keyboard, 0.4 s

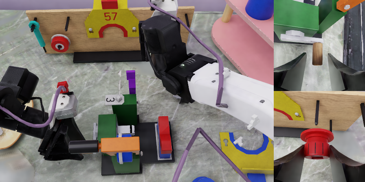R 49 537 471, -6 39 92, 100 -4 8, 46. L -140 598 201, 87 48 -13, 4 -33 -94, 44. Camera 706, -1 86 51, 100 1 0

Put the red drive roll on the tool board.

R> d1 w1 x11 L> x1
